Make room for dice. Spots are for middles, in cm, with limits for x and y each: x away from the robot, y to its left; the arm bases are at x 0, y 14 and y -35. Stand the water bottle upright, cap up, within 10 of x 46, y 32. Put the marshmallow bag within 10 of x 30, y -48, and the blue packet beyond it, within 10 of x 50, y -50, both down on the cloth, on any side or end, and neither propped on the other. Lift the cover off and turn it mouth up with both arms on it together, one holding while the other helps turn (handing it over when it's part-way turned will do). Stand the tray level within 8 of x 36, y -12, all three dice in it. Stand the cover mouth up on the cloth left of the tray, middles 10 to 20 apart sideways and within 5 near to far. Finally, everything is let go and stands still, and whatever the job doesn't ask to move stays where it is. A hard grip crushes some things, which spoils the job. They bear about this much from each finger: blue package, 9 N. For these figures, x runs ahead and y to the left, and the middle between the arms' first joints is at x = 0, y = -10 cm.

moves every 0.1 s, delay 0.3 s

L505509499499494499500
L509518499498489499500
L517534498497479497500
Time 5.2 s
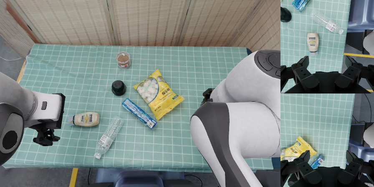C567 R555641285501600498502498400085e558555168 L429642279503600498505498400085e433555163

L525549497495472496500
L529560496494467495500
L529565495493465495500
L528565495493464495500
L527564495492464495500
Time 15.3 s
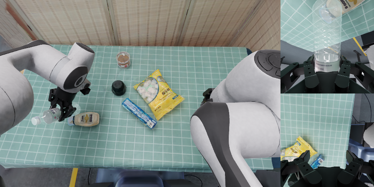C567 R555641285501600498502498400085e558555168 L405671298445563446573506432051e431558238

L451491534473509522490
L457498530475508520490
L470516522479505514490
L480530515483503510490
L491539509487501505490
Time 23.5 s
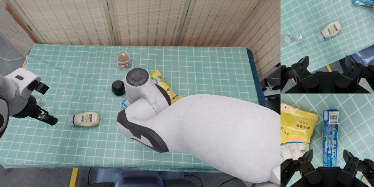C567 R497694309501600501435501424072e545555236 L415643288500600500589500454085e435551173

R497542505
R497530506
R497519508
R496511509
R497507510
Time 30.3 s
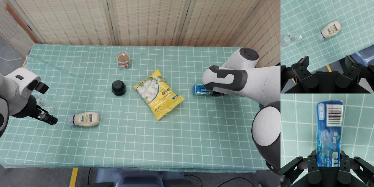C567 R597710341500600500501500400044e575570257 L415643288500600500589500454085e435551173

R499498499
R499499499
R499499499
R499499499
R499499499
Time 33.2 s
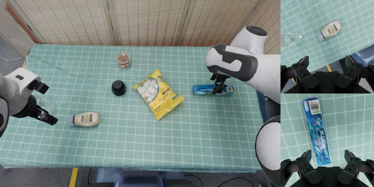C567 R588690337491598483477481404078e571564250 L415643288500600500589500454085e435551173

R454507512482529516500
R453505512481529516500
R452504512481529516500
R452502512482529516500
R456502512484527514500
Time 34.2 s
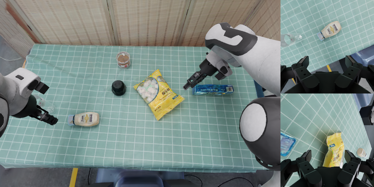C567 R556688335445574462438433460078e573574261 L415643288500600500589500454085e435551173

R490502511499507507500
R492502511500505506500
R494503511501504506500
R494503511502503505500
R494503512502503505500
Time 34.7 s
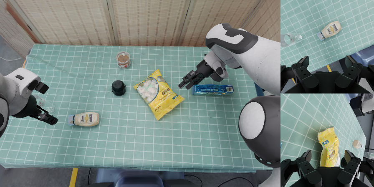C567 R551687335437568462437427474078e573575262 L415643288500600500589500454085e435551173

R494503512502503505500
R495504510502503505500
R498504508502502503500
R500503505
R501502503
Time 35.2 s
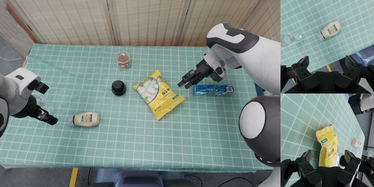C567 R550687336435567464438426475078e573575262 L415643288500600500589500454085e435551173

hold
hold
hold
hold
R500499498
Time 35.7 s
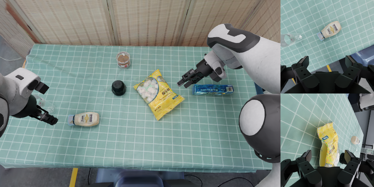C567 R549688338433565465439424476078e575577264 L415643288500600500589500454085e435551173

R500499498
R500499498
R500499498
R500499498
R500499498
R500499498
R500499498
R500499498
R500499498
R500499498
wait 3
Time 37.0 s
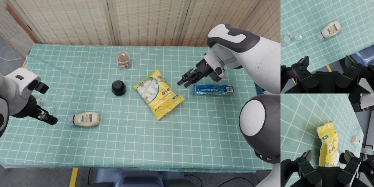C567 R549688338433566466439425475078e575577263 L415643288500600500589500454085e435551173

hold
hold
R490511495499499500500
R481521490
R475526487
R470531485500498501500
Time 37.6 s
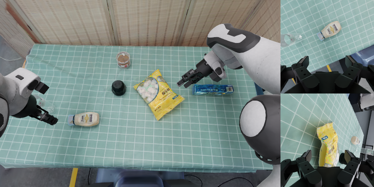C567 R549688337433566466439425475078e574576263 L415643288500600500589500454085e435551173

R468532484
R472528487
R475525490
R478522493
R485516498
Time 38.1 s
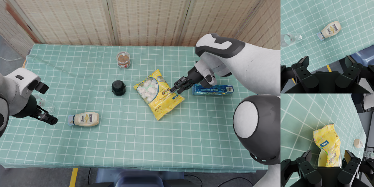C567 R540697331434566464439425474078e571576264 L415643288500600500589500454085e435551173

R491510501
R495506504
R497504505
R497504506
R497504506
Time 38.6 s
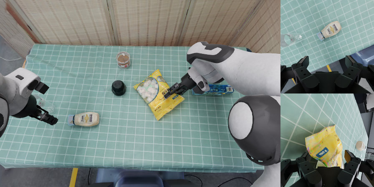C567 R535703327435567464439426474078e569577265 L415643288500600500589500454085e435551173

R497504505500500502460
R498503505500500502460
R499502505500500501460
R500500504500500501460
R500499503500500500460
R501499501500500500460
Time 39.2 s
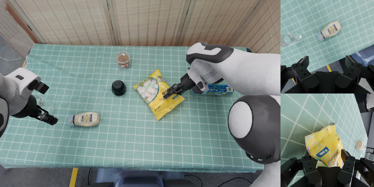C567 R534704328434566464439425474055e569577265 L415643288500600500589500454085e435551173

R500499500499500500460
R500499499499500499460
R500477499
R500454499
R500455498
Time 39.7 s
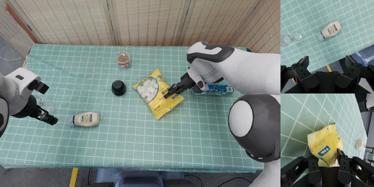C567 R534704329433565464440424473040e570578265 L415643288500600500589500454085e435551173

R501461496
R501474494
R501485491
R501493489
R501497490
R502499493
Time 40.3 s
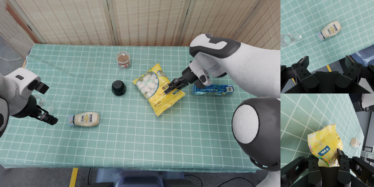C567 R534693331433565465440424473040e569574262 L415643288500600500589500454085e435551173

R502499497
R502499500
R502500502
R502500502
R502501502
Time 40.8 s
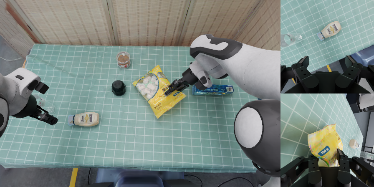C567 R534692328433565464440424475040e569572261 L415643288500600500589500454085e435551173

R501501502
R501501502
R500501502
R500501502
R500501502
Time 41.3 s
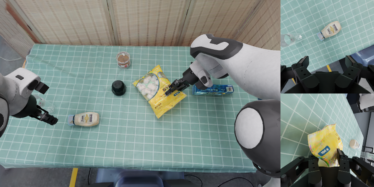C567 R534692328434566464439425474040e569572260 L415643288500600500589500454085e435551173

R500501502
R499501502
R499501502
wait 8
R512502491500497501490
R523502482500494501490
R542502466500489501490
R557500452501485502490
R566498443501483503490
R568496438501483504490
R566493436501482504490
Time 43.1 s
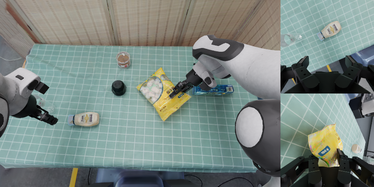C567 R542694324438567459439426471040e570572260 L415643288500600500589500454085e435551173

R563491436502482504490
R561490436502482504490
R559490436502482504490
R557492437501482504490
R554495439501483504490
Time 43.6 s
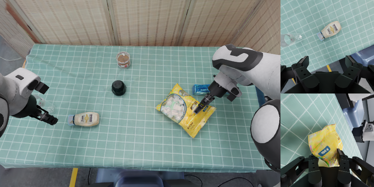C567 R571696305449567445447426459039e576571257 L415643288500600500589500454085e435551173

R536503453501487504490
R520511466501491504490
R505516480502494504490
R497520488502496504490
R495518492502497504490
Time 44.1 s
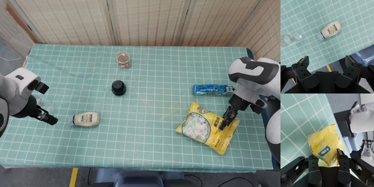C567 R594696287460566436456425450039e580569254 L415643288500600500589500454085e435551173

R495515493501497503490
R495509494501498503490
R495505495501498503490
R496502496501498503490
R496501496502498503490
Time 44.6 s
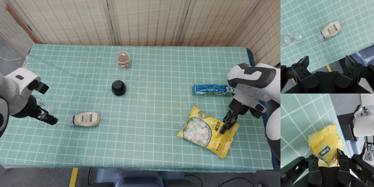C567 R596702284461566436458425449039e582571255 L415643288500600500589500454085e435551173

R496501496502498503490
R496501496502498503490
R496501496501498503490
R496500496
R497500497
R498500498
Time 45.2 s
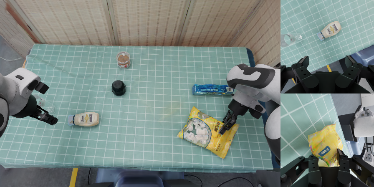C567 R595703284461566435460425448039e582571255 L415643288500600500589500454085e435551173

hold
hold
R501498500
R501498500
R500498501
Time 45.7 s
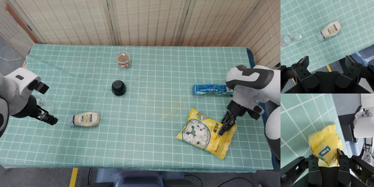C567 R594703283461565435461424447039e582571255 L415643288500600500589500454085e435551173

R500498501
R499498501
R500498501
hold
hold
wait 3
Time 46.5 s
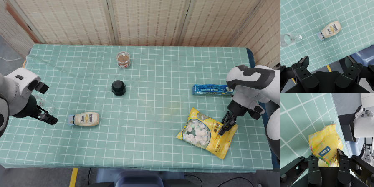C567 R595703283461565435461424447039e582571255 L415643288500600500589500454085e435551173

hold
R500500499500500500534
R500500499500500500534
R500500499500500500534
R500499500500500500527
R504492507500500500515
R509485514
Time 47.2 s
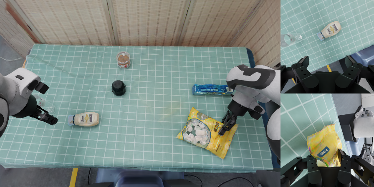C567 R595703283461566436461425447052e582571254 L415643288500600500589500454085e435551173

R518472527
R525463538
R517455543
R506452544
R476465541502502496512
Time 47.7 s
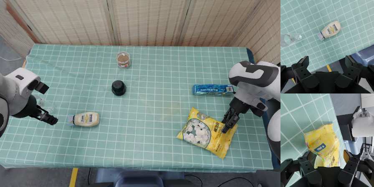C567 R596698287460566436462425447073e581570254 L415643288500600500589500454085e435551173

R447480540505505493512
R423494539507507490511
R411503537509508489500
R409507533510509488500
R411507530511510488500
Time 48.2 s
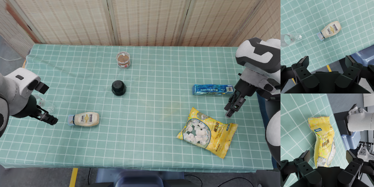C567 R593683302462569439459428444085e578568253 L415643288500600500589500454085e435551173

R414506529511510488500
R416505529512511489500
R417505531512511489500
R417505531512511489500
R417506532511511490500
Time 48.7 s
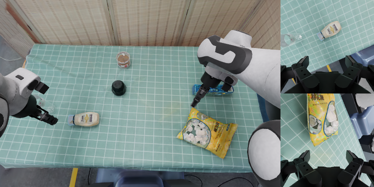C567 R559684314469582452445443438085e566562249 L415643288500600500589500454085e435551173

R416506533511511490500
R416506534511511490500
R416507535511511490500
R418509537511510490500
R418511540511510489500
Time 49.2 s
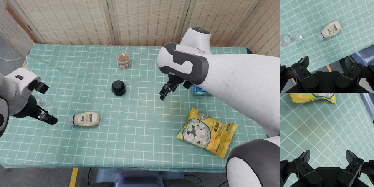C567 R527685325478593469432463436085e555560246 L415643288500600500589500454085e435551173

R418514544511510489500
R417516546511510489500
R423518544510509490500
R431518543509508490500
R446517538507507492500
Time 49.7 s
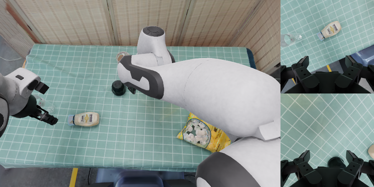C567 R495684334488598487422482440085e543562248 L415643288500600500589500454085e435551173

R457516535506507493500
R472514528504506495500
R482512522503505495500
R491511516501504496500
R496509512500503497500
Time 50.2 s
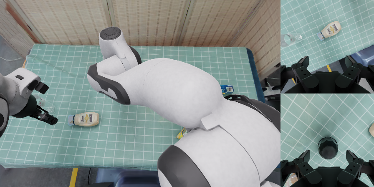C567 R471686343496600498418496444085e532570254 L415643288500600500589500454085e435551173

R498509510500503497500
R499509509500503498500
R498509508500503498500
R498510507500503498500
R497509506
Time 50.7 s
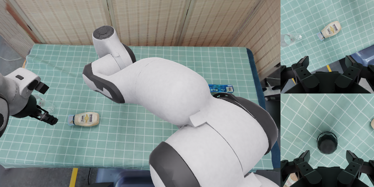C567 R468687346498600500417498445085e529573256 L415643288500600500589500454085e435551173

R497507504
R498504502
hold
R501497500
R502496500
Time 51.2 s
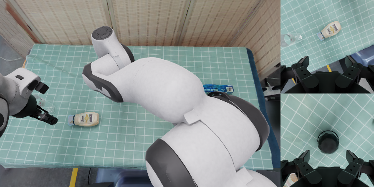C567 R468690347500600500415500447085e527575257 L415643288500600500589500454085e435551173

R502497499
R502498498
R501498497
R501498497
R501498497
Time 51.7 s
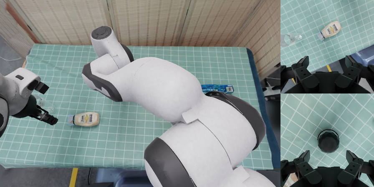C567 R468690348500600500415500447085e527576258 L415643288500600500589500454085e435551173

R501498497
R501498497
R501499497
R501499497
R501500497
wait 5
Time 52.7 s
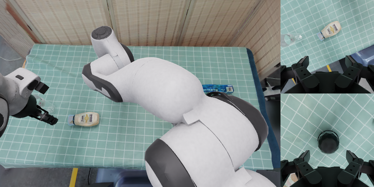C567 R468689347500600500415500447085e527575257 L415643288500600500589500454085e435551173

hold
R500515499
R500528497
R501536496
R500540499
R499538502
R498532505
R498526507
